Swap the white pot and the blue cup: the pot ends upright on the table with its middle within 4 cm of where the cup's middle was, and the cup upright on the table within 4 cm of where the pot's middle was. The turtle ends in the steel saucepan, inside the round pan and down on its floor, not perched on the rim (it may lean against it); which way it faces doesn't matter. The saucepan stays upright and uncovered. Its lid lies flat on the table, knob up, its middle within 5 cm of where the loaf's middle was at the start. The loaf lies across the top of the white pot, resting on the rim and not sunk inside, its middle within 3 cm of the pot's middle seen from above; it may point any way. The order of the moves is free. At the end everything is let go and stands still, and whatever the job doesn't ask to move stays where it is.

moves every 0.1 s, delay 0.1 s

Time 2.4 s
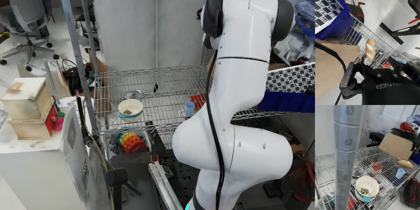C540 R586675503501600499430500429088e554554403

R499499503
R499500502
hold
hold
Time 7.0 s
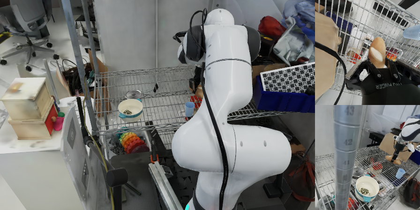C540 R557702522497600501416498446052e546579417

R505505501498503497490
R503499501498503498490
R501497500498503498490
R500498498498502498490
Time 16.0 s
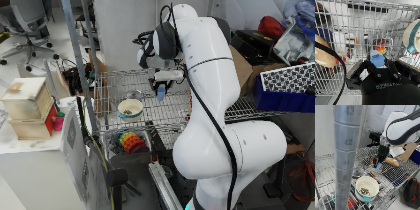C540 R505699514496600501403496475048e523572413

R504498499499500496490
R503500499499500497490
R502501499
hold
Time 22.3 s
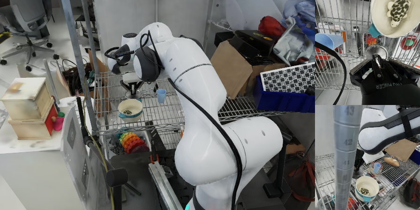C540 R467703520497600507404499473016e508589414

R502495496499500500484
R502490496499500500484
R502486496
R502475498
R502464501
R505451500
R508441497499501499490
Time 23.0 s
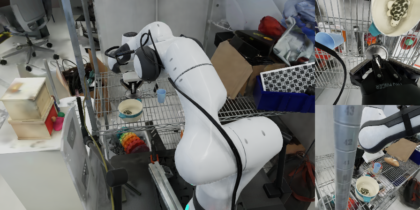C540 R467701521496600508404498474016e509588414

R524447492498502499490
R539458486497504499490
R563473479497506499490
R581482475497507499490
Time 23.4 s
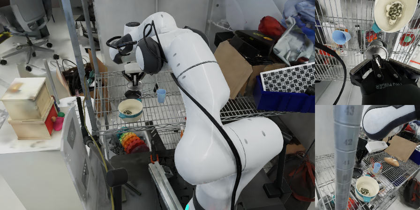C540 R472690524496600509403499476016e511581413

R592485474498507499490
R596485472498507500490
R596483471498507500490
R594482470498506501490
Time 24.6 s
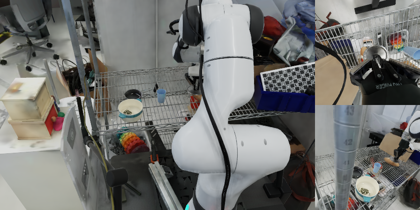C540 R555690512501600506400501503016e542561409

R579488480501507502490
R572491482501506502490
R551504486501504502490
R533517491
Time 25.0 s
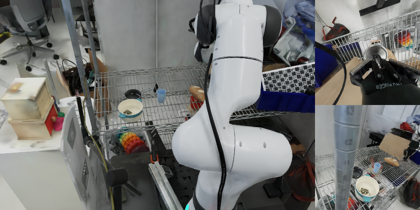C540 R581690507501600506401501512016e552561408

R515531496
R504540500
R499537504
R498531506502499502490
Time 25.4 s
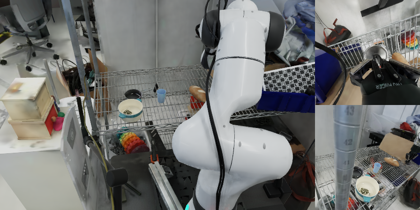C540 R587700504501600505401501514016e555566410

R500516508502499502490
R501502508502499502490
R502493508502499502490
R501488507502499502490
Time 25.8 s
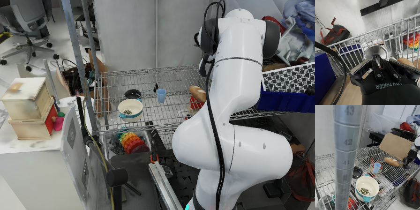C540 R587709504501600505401501513016e556572413

R501488505502499502490
R500489504
R500490502
R500492500
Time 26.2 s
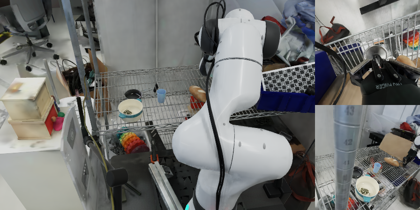C540 R587708506501600507401500513016e556572413

R499494498
R498495497
R498497496
R498499495
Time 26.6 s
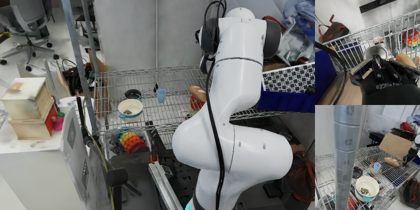C540 R588706507500600508401499513016e556571413

R498500494
R498500495
R499500496
R499500498
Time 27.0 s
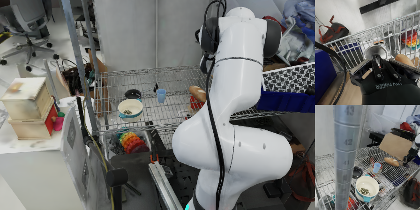C540 R587706506500600507401499513016e556571412

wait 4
R501504502
R501508503
R502512504
R502516506
R502516506
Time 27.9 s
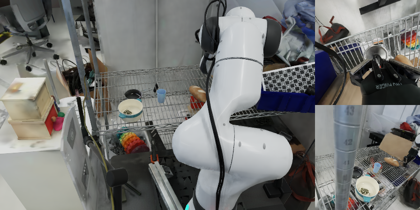C540 R587706505499600507401498513016e556571412

R503514507
R503511508501500500524
R504509509501500500524
R504507509501500500524
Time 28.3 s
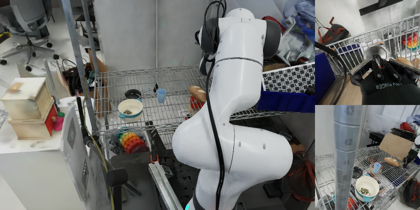C540 R586708504499600506401498513020e556571413

R503507507501500500516
R502496505501499500507
R501483504501497500500
R500463503501495500500
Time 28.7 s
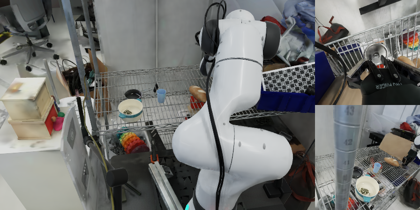C540 R587709506499600507401498512040e556572413

R498446501501493500500
R485445495501491501530
R472450488500488501530
R449468479500482501527
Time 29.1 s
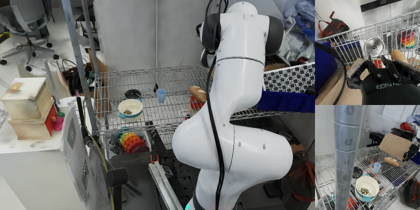C540 R586697509498599510400498506047e556567410

R432484473500477501518
R419494470501473500509
R414498471503470500500
R412498472504469499500
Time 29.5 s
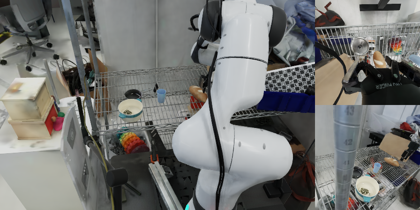C540 R566692506492599510402494484070e552558406

R413496472504469499500
R415494473504469499500
R416494474504468499500
R418494475505468499500
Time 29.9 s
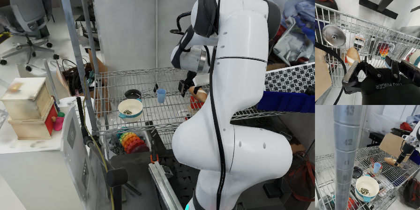C540 R537692501486599510412492454070e547554404

R418495476505469499500
R418496477506469499500
R418497478506469499500
R418497480506469500500
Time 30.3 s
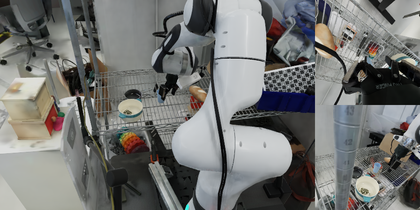C540 R510691496481598508431493428070e542553404

R418498481506469500500
R419500483506469500500
R419503485506469500500
R428505489505473500500
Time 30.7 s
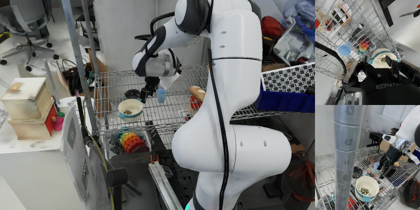C540 R484689489477597506457495410070e536553404

R436507494504477501500
R457514499503484500500
R474520502502490500500
R489519504501494499500
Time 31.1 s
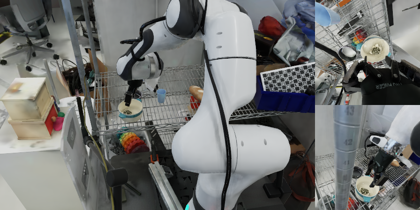C540 R464690485474597504477498403070e531556405

R496515506501497499500
R499509506
R500505506
R500504505
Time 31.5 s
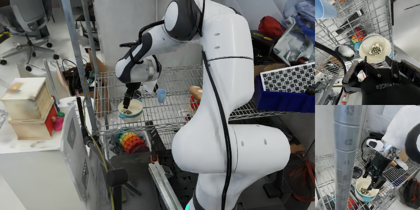C540 R463693485474596503480498402070e530559407

R500504504
R500504503
R500504502
R500503502
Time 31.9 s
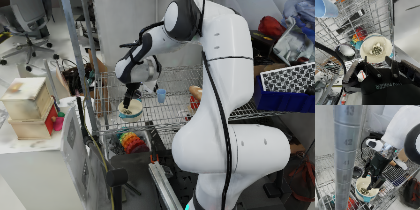C540 R463694486474597503482499402070e530559408

hold
hold
hold
hold
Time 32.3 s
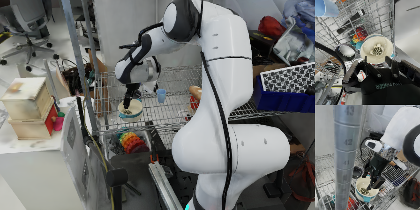C540 R463694487475597504482499402070e529560408

hold
hold
hold
hold
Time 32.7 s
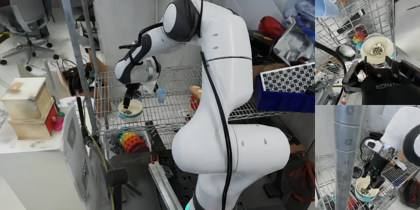C540 R462694487475597504481499402070e529560408

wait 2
R500508500
R500516501501500502500
R499523500
R499527499
R499527497
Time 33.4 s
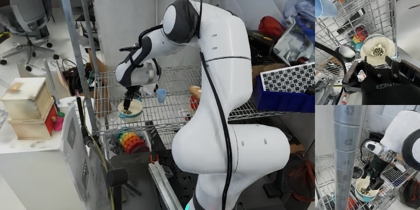C540 R463698487474596505480500402070e529562409

R499525498
R498521499
R498518500
R498511501
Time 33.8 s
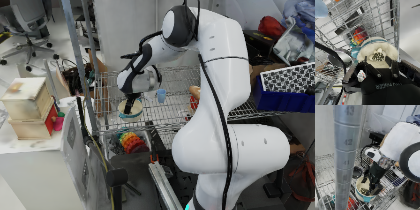C540 R463705485474596505480499402070e529566411

R499507502
R499503503500499500476
R500501503500499500476
R500500503500499500479
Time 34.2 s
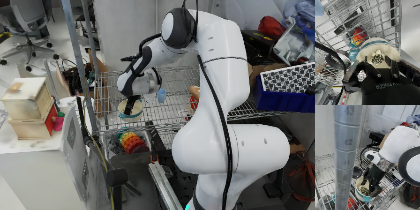C540 R463707485473596505480500402063e528567412

R501501502499499500489
R502504500
R503504499
R503506499
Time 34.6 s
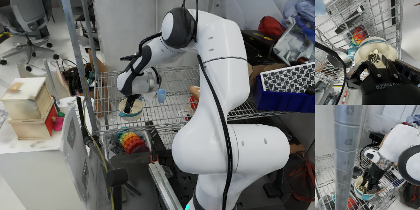C540 R462706486473596506480500402046e528567412

R503508498
R503510498
R503512498
R503512498
R503512498
R503512498499499500460
R503513498499499500460
R504512497499499500460
R505514497499499499466
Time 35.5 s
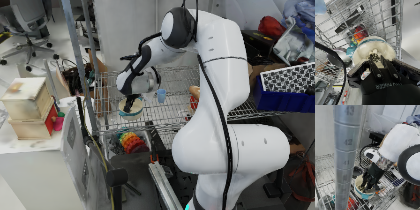C540 R462706486473596506480500402031e528567412

R505508496499499500473
R505503495498499500474
R505498494498499500474
R506493494
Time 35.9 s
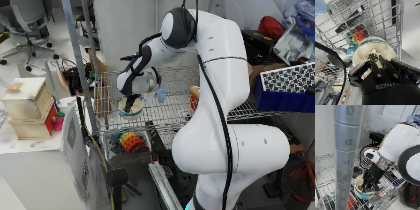C540 R462706486473596506481501402025e528567412

R507484490498500500476
R508476486498501500480
R508458485497502500488
R507440486497503499495
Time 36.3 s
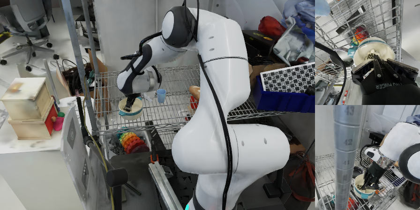C540 R462704487473596507480501402002e529565411

R507436495496510499500
R507439503495517498500
R507456512494529498500
R506472518492538498500
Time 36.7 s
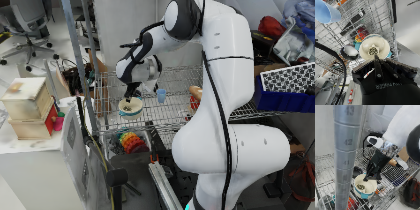C540 R463689490475596508469500405000e529558407

R504485526492544498500
R501492531491547498500
R500494534492548498500
R498496537492549498500
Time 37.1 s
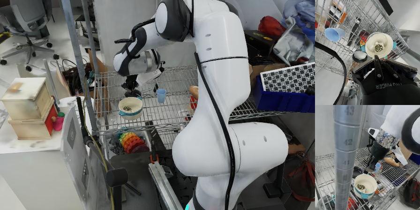C540 R466685497482598512432497426000e523556404

R497499539492549499500
R496501540491549499500
R496508539492547499500
R496515539492546499500
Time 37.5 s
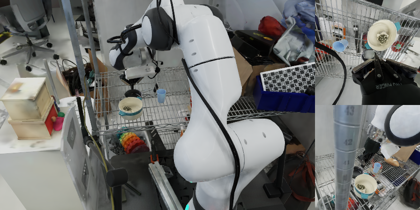C540 R467684508491599514406496467000e515562406

R495528531494532500500
R494539525496519501500
R494542515497509502500
R495539508497505502500
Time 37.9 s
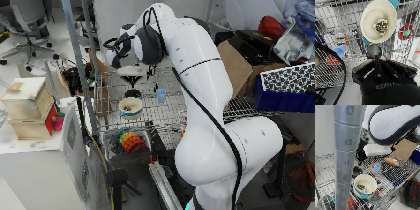C540 R467690517497599513400497498000e509573409

R495525504497503502500
R495511503498502502500
R495501503498502503500
R496497501498502503500
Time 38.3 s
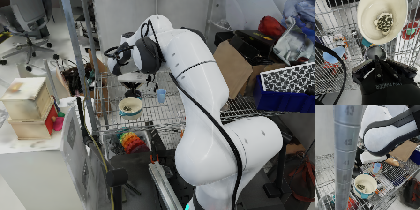C540 R467699518498599512400498500000e508581412

R496497499498502502500
R497498498497501502500
R499500497497501502500
R499500497
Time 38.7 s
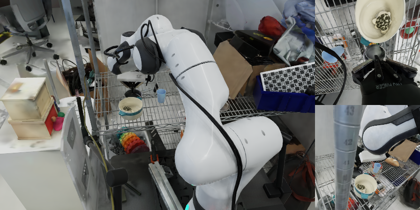C540 R466698519496599511400496501000e508582412

R500501498
hold
hold
hold
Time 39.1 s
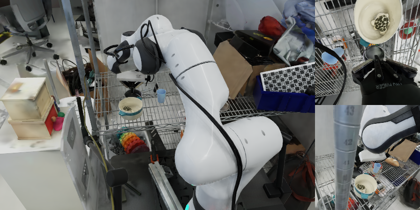C540 R466698518496599510400495502000e508582412

hold
hold
hold
hold
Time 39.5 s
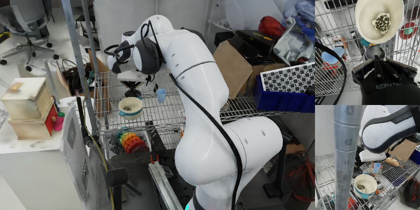C540 R467699518496599510400495501000e509582412

hold
hold
R500489496500497500500
R502479493501494500500
R502473488502487501500
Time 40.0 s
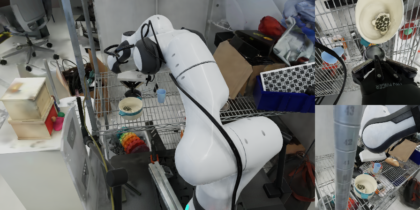C540 R466698518495599510400495500000e509581412

R502470483503481501500
R501476473504470502540
R501484465506461503540
R501491459507454503540
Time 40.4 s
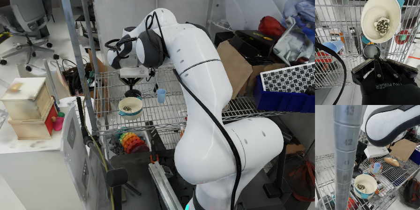C540 R464692517490599510403492479007e512576411

R502494455508451503540
R502494454509450502540
R502493454509449502537
R501493455510449503528
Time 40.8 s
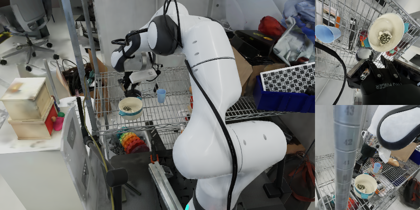C540 R462692508479597509424490436043e520569411

R501493456510449503518
R501494457510449503510
R501495457510449503500
R501502464509461502500
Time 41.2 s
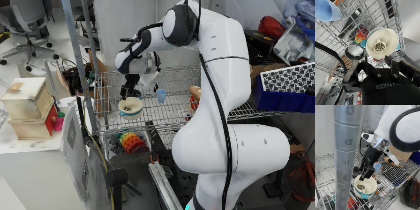C540 R461691497471596503466493406067e530565411

R502510470507472501500
R503510480505484500500
R501507487504492499500
R501504492504496499500
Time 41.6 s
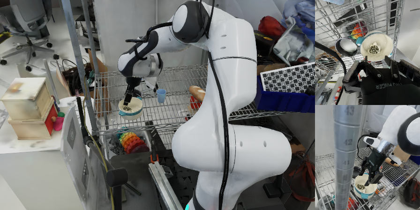C540 R461693490468595498494496400067e535565411

R501502495503498499500
R501501496503499499500
R501501496503499499500
R501501496
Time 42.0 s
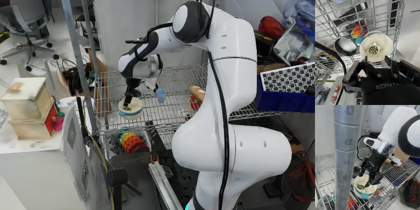C540 R460693490468595499496497400067e535565411

R502500496
R503498498
R503497499
R503496500
